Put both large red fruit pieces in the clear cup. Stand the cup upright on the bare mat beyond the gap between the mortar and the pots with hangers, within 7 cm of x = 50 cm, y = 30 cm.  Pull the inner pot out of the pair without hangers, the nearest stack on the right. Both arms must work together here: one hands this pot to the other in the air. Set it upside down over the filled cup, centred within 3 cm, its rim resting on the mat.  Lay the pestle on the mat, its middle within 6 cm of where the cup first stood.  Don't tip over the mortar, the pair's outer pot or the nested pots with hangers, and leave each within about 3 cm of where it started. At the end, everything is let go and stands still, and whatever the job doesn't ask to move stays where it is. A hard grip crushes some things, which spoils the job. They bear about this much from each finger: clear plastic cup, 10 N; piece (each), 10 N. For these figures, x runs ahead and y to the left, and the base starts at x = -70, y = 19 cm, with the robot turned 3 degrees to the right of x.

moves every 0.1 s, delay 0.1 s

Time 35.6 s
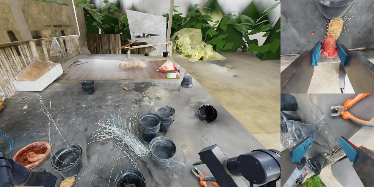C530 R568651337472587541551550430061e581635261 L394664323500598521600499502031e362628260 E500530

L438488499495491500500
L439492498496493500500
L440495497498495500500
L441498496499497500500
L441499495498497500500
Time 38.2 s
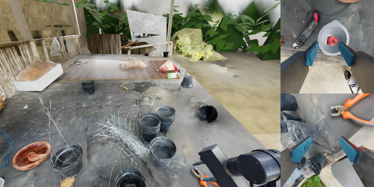C530 R566650338472587541550550429061e578634262 L331666328498599513599500517044e340612254 E500530

hold
hold
hold
hold
hold
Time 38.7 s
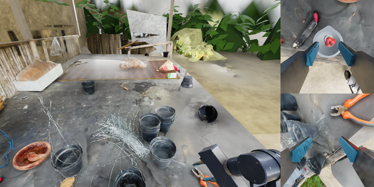C530 R566650338472587541550550429061e578634262 L331666328498599513599500517044e340612254 E500530

hold
hold
L494499499501497500500
L489499498501493500500
L478498497501485501500
L467497495502478502500
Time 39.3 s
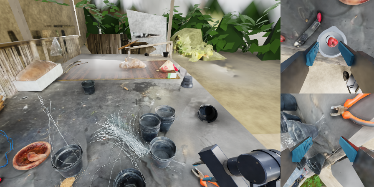C530 R566650338472587541550550429061e578634262 L326665327496599513596500529044e340612253 E500530

L460496494502474502500
L457495493502471502500
L455495493502470502500
L455495493502471502500
L457497494503471503500
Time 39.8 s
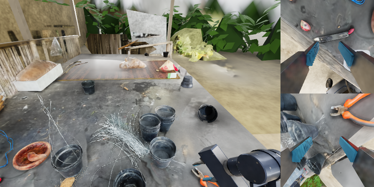C530 R566650338472587541550550429061e578634262 L303664323485598511566502575044e340611255 E500530

L459501494503472503500
L466512495502475502500
L473520496502478502500
L481524498501483501500
L487526498501487501500
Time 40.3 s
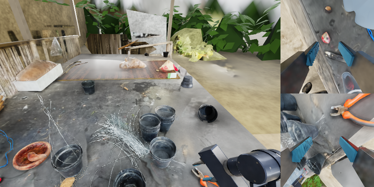C530 R566650338472587541550550429061e578634262 L285671320477597506527500596044e340610258 E500530

L492518499501492501500
L496511499500495500500
L498504500
hold
hold
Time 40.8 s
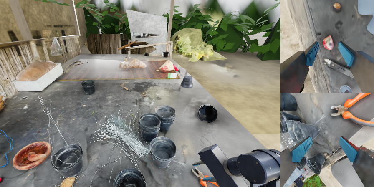C530 R566650338472587541550550429061e578634262 L283677320475597505518500598044e342611260 E500530

hold
L500503500501499500500
L500507500501497500500
L500511499501497500500
L499515499501497500500
L498514500
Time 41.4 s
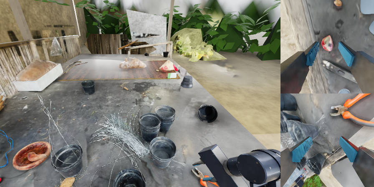C530 R566650338472587541550550429061e578634262 L283681320475597505514498599044e342612260 E500530

L497511501
L498507500
L499503500
L500501500500500500495
L500500500500500500495
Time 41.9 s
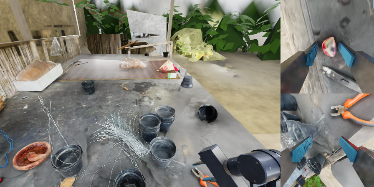C530 R566650338472587541550550429061e578634262 L282685320475597505513498599042e343612261 E500530

L500500500500500500495
L500500500500500500495
L500500500500500500495
L500499500500500500495
L500500500500500500495
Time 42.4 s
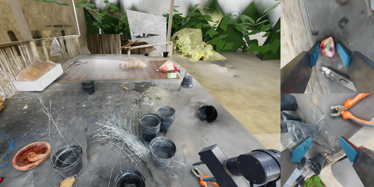C530 R566650338472587541550550429061e578634262 L282685321475597506513497599034e343612261 E500530

L500500500500500500495
L500499500500500500495
L500499500500500500495
L500500500500500500495
hold
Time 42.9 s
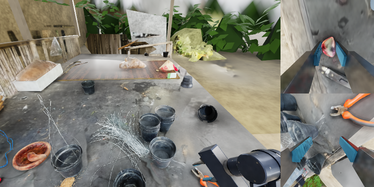C530 R568651337472587541550550429061e581635261 L284686317475597506512497599027e346613258 E500530

hold
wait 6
L500494500499505500500
L500489500499509499500
L503479501499518498495
L506470501498527498495
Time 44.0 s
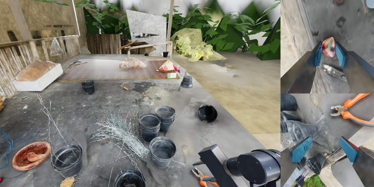C530 R568651337472587541550550429061e581635261 L285681317478597508528499596026e344612256 E500530

L517467500497533498495
L528468501497537498508
L540473501497537498500
L548477502497536498500
L552483501497530498500
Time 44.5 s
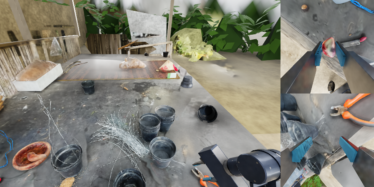C530 R568651337472587541550550429061e581635261 L302666319489598514583501556026e340610249 E500530

L555486501498526498500
L556491501498521498500
L555495502498516499500
L544497502499512499500
L533497501500508499500
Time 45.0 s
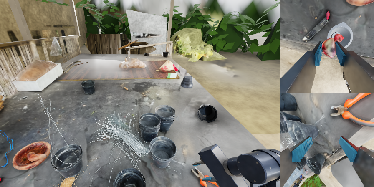C530 R566650338472587541550550429061e578634262 L328660323497599513598500521026e338611250 E500530

L519498500500504500500
L508500500500502500500
L503500500
hold
hold
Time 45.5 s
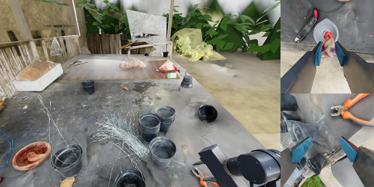C530 R568651337472587541550550429061e581635261 L336661320498599514598500518026e342614248 E500530

hold
L498503505
L496507509
L495510512
L494513513
L497510507
L499505502
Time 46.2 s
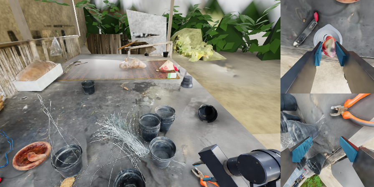C530 R566650338472587541550550429061e578634262 L331665327498599513598500518026e340612253 E500530

L500502500
hold
L500500500500500500517
L500500500500500500517
hold
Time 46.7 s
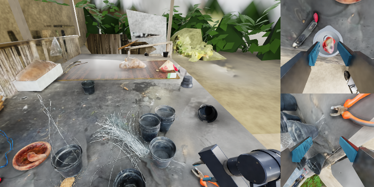C530 R568651337472587541550550429061e581635261 L333666325498599514598500519041e343614250 E500530

hold
hold
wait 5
L500498499504501500500
L500497498508502501500
L500497494517502503540
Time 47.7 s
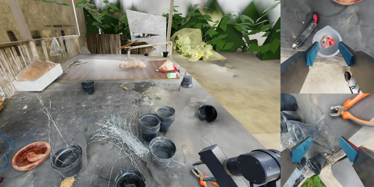C530 R568651337472587541550550429061e581635261 L334666324497598519599499517043e346617242 E500530

L501496491524503503540
L501496486528503503527
L501495486530503504506
L500497487524502503500
L500498490517501501500
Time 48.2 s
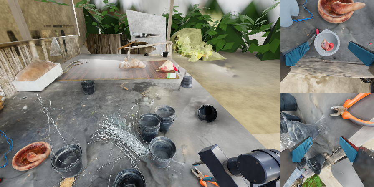C530 R568651337472587541551550430061e581635261 L334664319494577564600500510088e362630215 E500530

L500498496509500500500
hold
hold
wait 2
L500502504
L500505507
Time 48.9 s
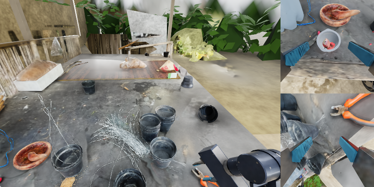C530 R566650338472587541550550429061e578634262 L332662322494571570600500508088e366630210 E500530

L499510513
L499513518
L499512516
L499511513
L499508509
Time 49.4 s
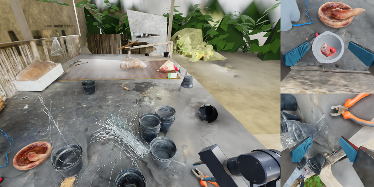C530 R566650338472587541550550429061e578634262 L331668330494571570600499509088e366632215 E500530

L500504505
L500502502500500500495
L500500501500500500495
L500500500500500500495
L500500500500500500495
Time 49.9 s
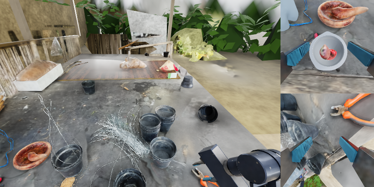C530 R566650338472587541550550429061e578634262 L331669331494571570600499509083e366633217 E500530

L500499500500500500495
L500499500500500500495
L500500500500500500495
L500500500500500500495
L500499500500500500495
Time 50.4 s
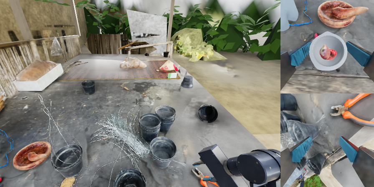C530 R566650338472587541550550429061e578634262 L331669331494571570600499509074e366633217 E500530

L500500500500500500495
L500500500500500500495
L500499500500500500495
hold
hold
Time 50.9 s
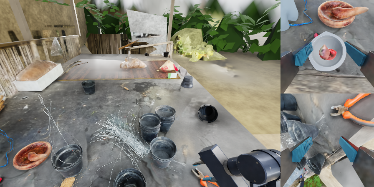C530 R566650338472587541550550429061e578634262 L331669331494571570600499509068e366632217 E500530

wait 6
L501495501
L502490502
L504480508500501500495
L506473514500501500495
L513471526500503501495
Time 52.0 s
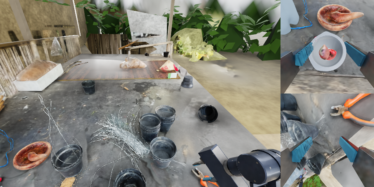C530 R566650338472587541550550429061e578634262 L333662334495571570600499508067e363632222 E500530

L518474535500505501508
L522477544500506500500
L525480550500507500500
L526481552501507500500
L526482552501507500500
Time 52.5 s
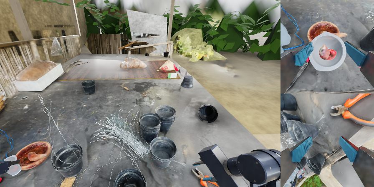C530 R566650338472587541550550429061e578634262 L346651358503571570600499496067e356628243 E500530

L524485552500509501500
L523488552500511500500
L523494552501513500500
L522501553501514500500
L524505552500512500500
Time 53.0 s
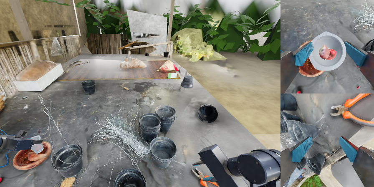C530 R566650338472587541550550429061e578634262 L358649385518572568597500475067e354618268 E500530

L526508550500510499500
L530513547501507499500
L531516544501504499500
L528522536
L523524531500502500500
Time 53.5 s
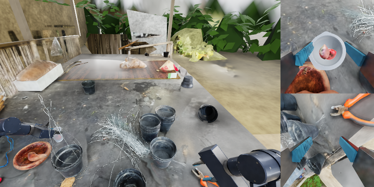C530 R566650338472587541550550429061e578634262 L372658409526571565593499464067e361608288 E500530

L515526520
L509523512
L504518505
L502512502
L501507501
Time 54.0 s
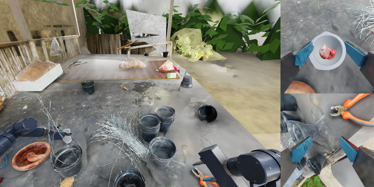C530 R568651337472587541550550429061e581635261 L378672412526571565593499463067e371605294 E500530

L500502501
hold
hold
hold
hold
R497499503499501500500 L500500500500500500516
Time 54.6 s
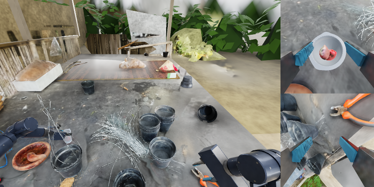C530 R568651337472587541550550429061e580635262 L378672413526571565593499463067e372604294 E500530

R494498505498502499500 L500500500500500500516
R487496509497504498495 L499496496500500500505
R482496513495507498495e499490519 L497492493
R477495516494508497495e499486525 L492489485500503503500
R476494519493508496495 L489485479499505505500
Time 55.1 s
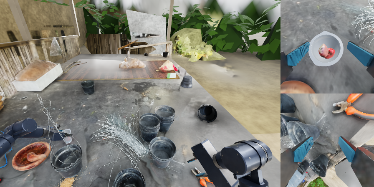C530 R560650342478591536544542421055e577630268 L378669409527571565592501461083e368606291 E500530

R474493519493509496495 L483490473498512510495
R475493519493509496495 L480494471497519514495
R474493518493508497495e495474529 L477498471496523518495
R474493519493508497495e498471531 L475500471496526521495
R479494517494508497495 L476501471496527522495
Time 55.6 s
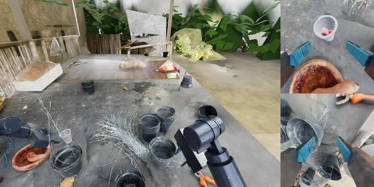C530 R547648352491596525532527409046e572618282 L367667393525583550568521430076e358604286 E500530

R480494515495507497495 L475501471495527522495
R486495510497504498495 L475501471495527522495
R492496505498502499495e507488512 L476500472496527522495
R497498502499501500495e512494510 L475501471496527522495
R501500502500500500495 L475502471495526521495
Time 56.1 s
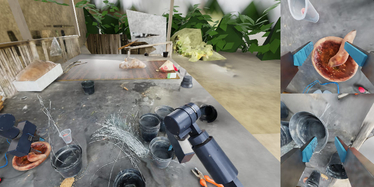C530 R540646356495598520525520405038e571609290 L354667378510594533511532406068e350597283 E500530

R501500501500500500495 L480502477496521517495
R500499500500500500495 L483501481497517514495
R500500500500500500495e510498505 L489501488498510509495
Re512498506 L495500495499504504495
L498500498500502501495
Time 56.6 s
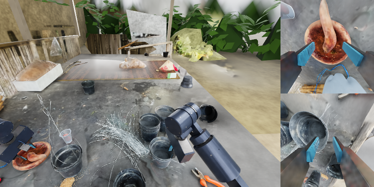C530 R541647356495598520525520405030e573609291 L347668370497596527479526406060e345595279 E500530

hold
hold
hold
hold
hold
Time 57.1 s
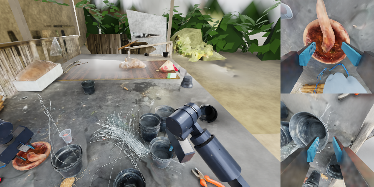C530 R541647356495598520525520405030e574609292 L347668369497596527478526406058e344595279 E500530

hold
hold
hold
R498504500 L500505502
R496508501 L500510503
R494515501 L499518505500499500500
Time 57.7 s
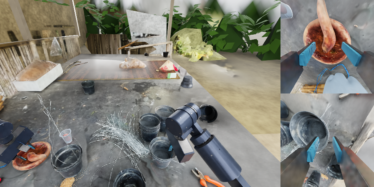C530 R540648357495598520525521406030e575609292 L346669370497596528478526406058e345596280 E500530

R493520501 L498524506
R496518500e507504499 L500522505
R499515500e510503501 L501516505
R501510500 L500510504
R500505499 L500507502
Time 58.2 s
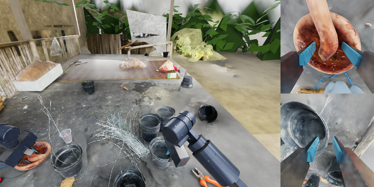C530 R538656357495598520525521406030e576611291 L346680372497596527479526406057e349599282 E500530

R500502500500501499470 L500503501500499500465
R500501500500501499470 L501501500500499500465
R500500500500500500488 L501500500500500500481
L500500500500500500482
L500499500500500500482
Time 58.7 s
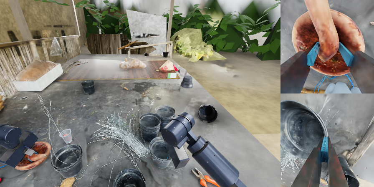C530 R538657357496598520525520405001e576612290 L346680373496596528479526406042e350599282 E500530

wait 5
R500500500500500500519
R500499500500500500519
R500499500500500500508
hold
hold
hold
R500502500
R500505501
R500505501
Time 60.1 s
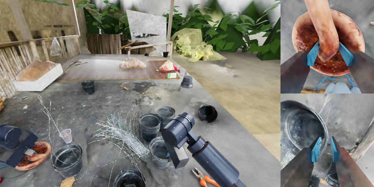C530 R538658357495598520525521405020e577612290 L346680373496596528479526406041e350599282 E500530

R500505501
R500503501500500500480e505498503
R500500500500500500480e505498503
hold
hold
